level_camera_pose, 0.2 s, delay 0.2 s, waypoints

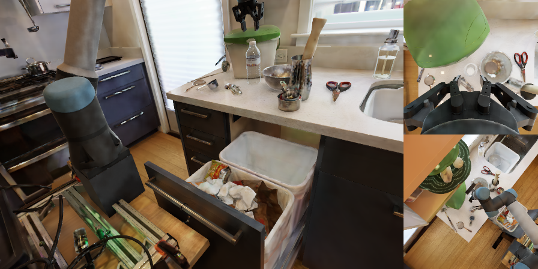R 197 107 1040, 14 97 17, 75 0 -66, 50. Camera 369, -7 51 86, 99 13 0
R549527510514597517575500434050

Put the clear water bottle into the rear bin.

R551535512515597517575500434050
